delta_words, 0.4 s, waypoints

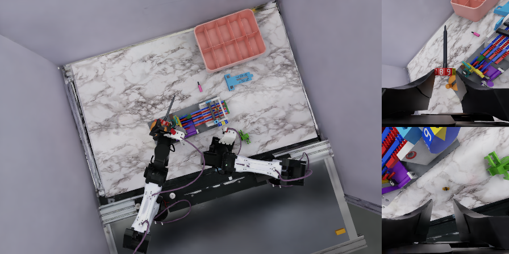R 122 1391 -23, -5 85 53, 97 18 -19, 52. L -116 1251 79, 12 35 93, 84 46 -28, 50. Camera 1462, 0 100 5, 100 0 0

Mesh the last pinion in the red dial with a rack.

R right 2 down 41 away 18 tipnear 1 ccw 1 tipright 1 close 5 L tipaway 0 close 41
